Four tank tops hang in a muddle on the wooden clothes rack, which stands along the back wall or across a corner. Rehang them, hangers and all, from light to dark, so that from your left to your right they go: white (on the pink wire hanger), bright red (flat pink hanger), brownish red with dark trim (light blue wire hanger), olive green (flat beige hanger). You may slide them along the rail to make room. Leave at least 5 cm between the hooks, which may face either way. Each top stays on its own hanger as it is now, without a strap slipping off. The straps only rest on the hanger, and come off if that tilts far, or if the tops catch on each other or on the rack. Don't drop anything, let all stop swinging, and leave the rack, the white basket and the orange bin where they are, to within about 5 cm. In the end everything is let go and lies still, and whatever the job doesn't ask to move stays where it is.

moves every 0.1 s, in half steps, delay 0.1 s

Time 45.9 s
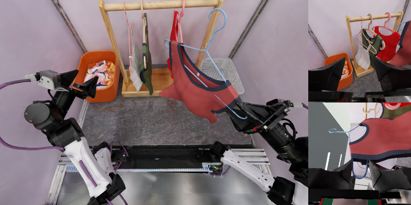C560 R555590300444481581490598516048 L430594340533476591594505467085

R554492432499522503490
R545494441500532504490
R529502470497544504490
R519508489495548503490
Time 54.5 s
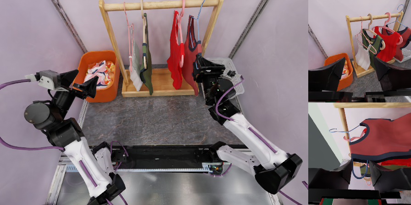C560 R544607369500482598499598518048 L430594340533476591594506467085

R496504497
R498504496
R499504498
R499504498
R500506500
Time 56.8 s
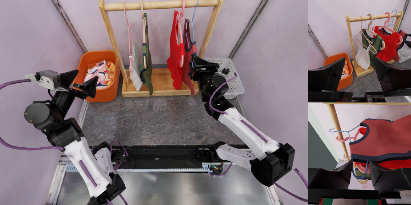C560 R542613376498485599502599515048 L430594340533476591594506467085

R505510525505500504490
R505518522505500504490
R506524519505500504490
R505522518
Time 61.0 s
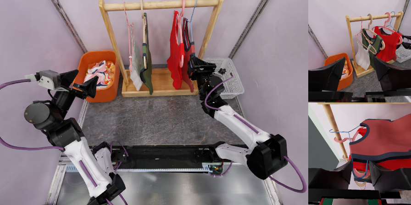C560 R541617381497482598500598518048 L430594340533476591594506467085

R512488505
R511482503505502504490
R508484502505502504490
R504486500
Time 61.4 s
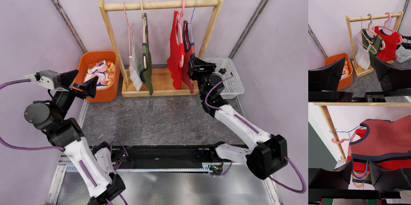C560 R543618382498484599501599516048 L430594340533476591594506467085

R499488498
R499490498
R499492498
R499492498
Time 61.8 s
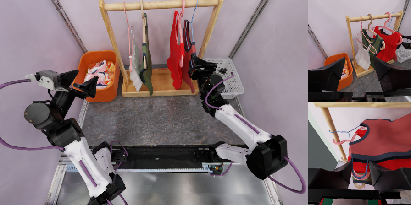C560 R543617382498484599500599516048 L430594340533476591594506467085

R499494498
R499494498
R499496498
hold
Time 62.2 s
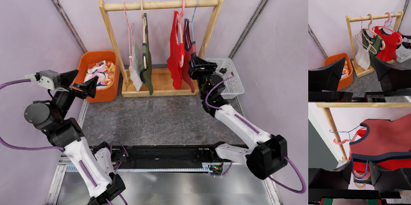C560 R543616382498483598500598517048 L430594340533476591594506467085

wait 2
R498504501
R498504501
R498504501
R498504501
R500504500
R501510502
R501514502
R499520503
R500526504
R500526504
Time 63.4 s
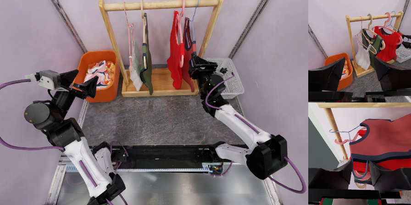C560 R543616381498481598499598519048 L430594340533476591594506467085

R500532504
R501538506
R501540506494500497490
R501538506494500497490
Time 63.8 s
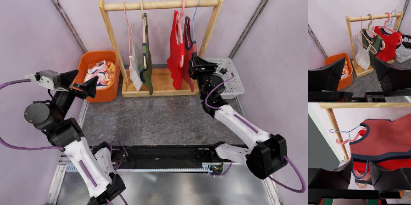C560 R543616381499480598498598520048 L430594340533476591594506467085

R500532504494500497490
R500530504
R500530504494500497490
R500530504
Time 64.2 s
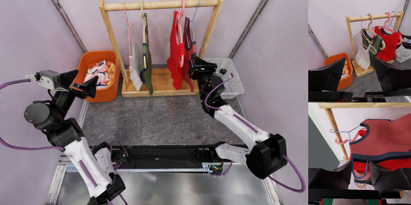C560 R543617381499480598498598520048 L430594340533476591594506467085

R500528504
R500520504
R502508504
R501506502
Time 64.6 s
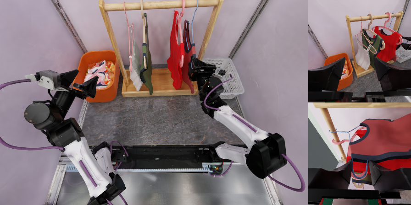C560 R543619382499482598499598518048 L430594340533476591594506467085

R501506502
R498506501
R498506501
R498506501
R498504501
R498506501
R498506501
R498506501
R498504501
R498504501
R498504501
R498504501
R498504501
R498504501
R498504501
R498504501500500500519
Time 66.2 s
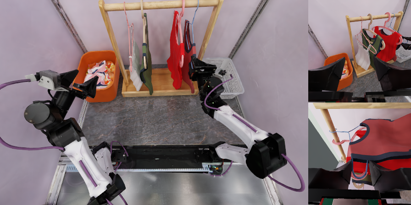C560 R543619382499482598499598518048 L430594340533476591594506467085

R498504501500500500519
R498504501500500500519
hold
hold
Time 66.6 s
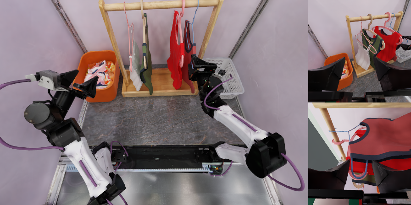C560 R543620382498482598499598518066 L430594340533476591594506467085

hold
hold
R500500488500500500520
R501500477500500500520
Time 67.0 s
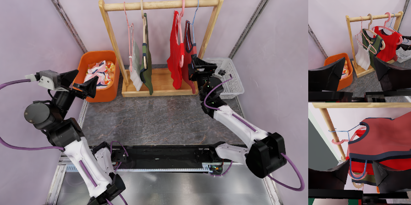C560 R543620382498482598499598518069 L430594340533476591594506467085

R502498453500500500514
R505488431
R504484411
R507490405
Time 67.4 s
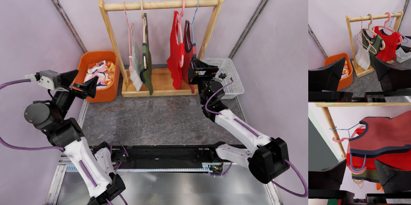C560 R543620376497481598498598519085 L430594340533476591594506467085

R502508408495506496500
R496522413492508493500
R490530416491508491500
R469534444491510489500
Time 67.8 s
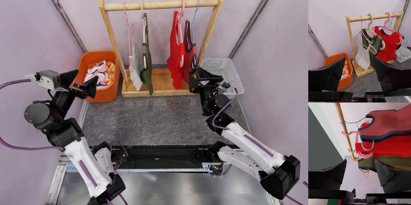C560 R541617360495477597494597523085 L430594340533476591594506467085

R450534471491514489500
R432530492494514489500
R452524504495516491500
R456506504500516496500
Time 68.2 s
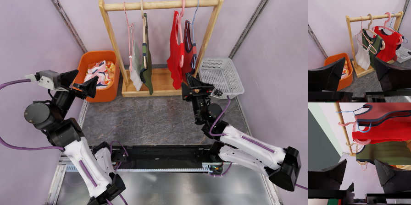C560 R530622353493481598498598519085 L430594340533476591594506467085

R458484498505514502500
R437480498506512503500
R446478498504508503500
R449470498505510504500
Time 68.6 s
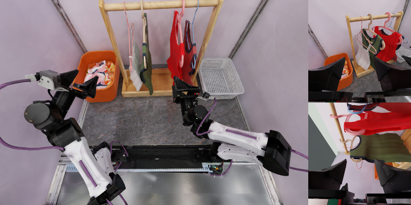C560 R519627354495482598502598518085 L430594340533476591594506467085

R449466498506510506500
R427472499506508506500
R438484500503506501500
R441484501503506501500
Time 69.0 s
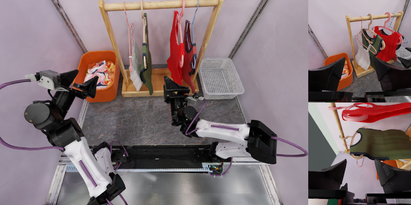C560 R508626354497481598500598519085 L430594340533476591594506467085

R440478499504506503500
R426478498504504503500
R435488497
R445490500
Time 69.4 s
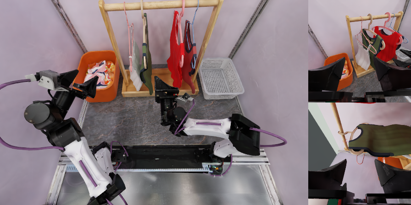C560 R497626354498479598499598521085 L430594340533476591594506467085

R457482505
R457480505
R457490505
R462494502501502493500
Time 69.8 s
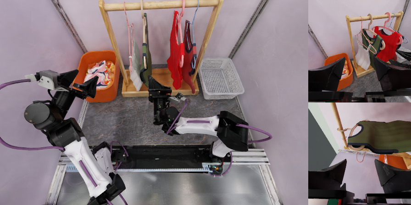C560 R491626355499479598497598521085 L430594340533476591594506467085

R467494502501502493500
R477492499499502494500
R479490503
R480486504
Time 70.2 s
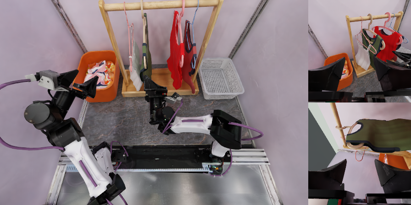C560 R487626356500478598498598522085 L430594340533476591594506467085

R477488508
R474494510500500491500
R477500508499500489500
R481502506499500489500
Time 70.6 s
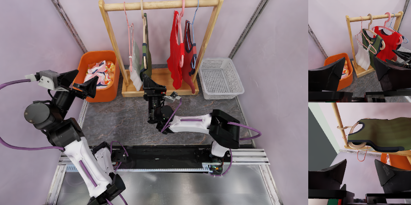C560 R486624357500478597496597522085 L430594340533476591594506467085

R486498503499500489500
R488496502500500491500
R488496502500500491500
R487494501500500491500
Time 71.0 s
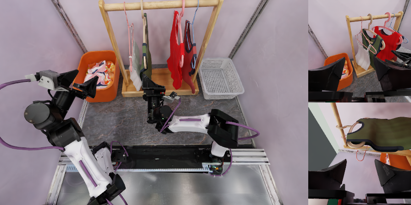C560 R485625357500478597497597522085 L430594340533476591594506467085

R488496502498500492500
R491500500498500492500
R494506501498500492500
R496506502
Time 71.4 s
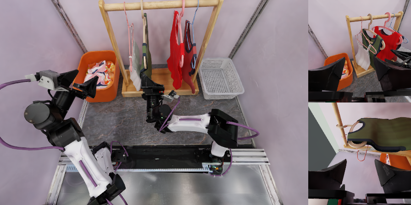C560 R484624357500478598499597522085 L430594340533476591594506467085

R498504501
hold
hold
hold
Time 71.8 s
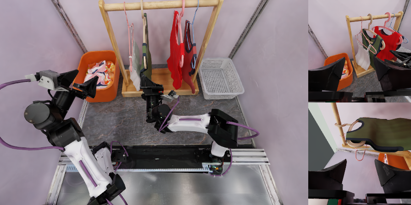C560 R484625357500479598501598521085 L430594340533476591594506467085

hold
R503494510
R505490518501498502500
R509482534501496502500
R515470549500494504500
R514462554502494508500
R511454549503492510500
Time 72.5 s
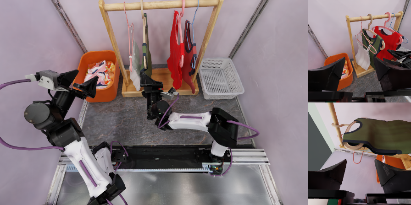C560 R484626363500480598505598520085 L430594340533476591594506467085

R505450538504492511500
R502454538503492510500
R504458537503494510500
R503464535502494508500
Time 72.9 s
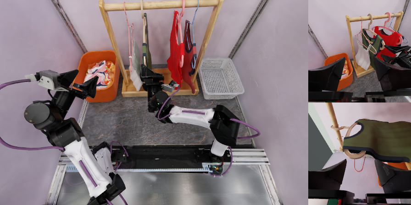C560 R485622370499480598504598521085 L430594340533476591594506467085

R502476524502496508500
R500482521501496506500
R498486522501496506500
R499490519
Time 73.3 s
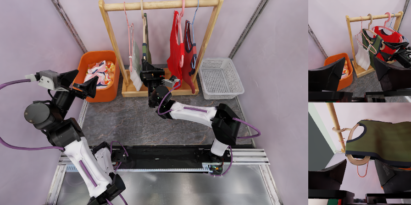C560 R485618374498479598502598521085 L430594340533476591594506467085

R500490521
R502492520
R500488521
R503488521501498506500
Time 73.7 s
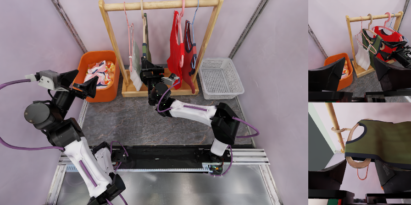C560 R484618376497479598502598521085 L430594340533476591594506467085

R503486521501498506500
R501490515501498506500
R502492512501498506500
R502494508501500506500
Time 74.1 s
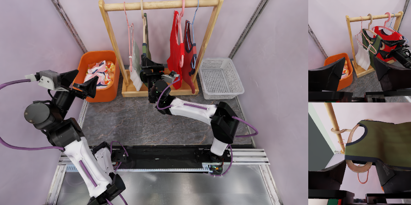C560 R484617378497479598503598521085 L430594340533476591594506467085

R503494505501500506500
R503492505501500506500
R506490506502500508500
R505490504501500506500
